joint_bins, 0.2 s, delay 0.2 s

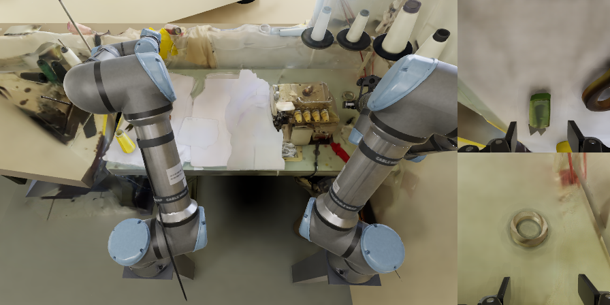R joints 63 -66 129 -190 -83 -22, 598 -456 52, 58 -17 -80, -10 -99 13, 71. L joints -74 -131 -78 -93 116 35, 563 470 46, -57 29 -77, -46 -89 1, 54. Camera -123 50 939, 48 3 -88, 3 -100 -2

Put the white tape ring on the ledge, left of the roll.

128 140 124 107 133 136 204 128 128 128 128 128 128 156
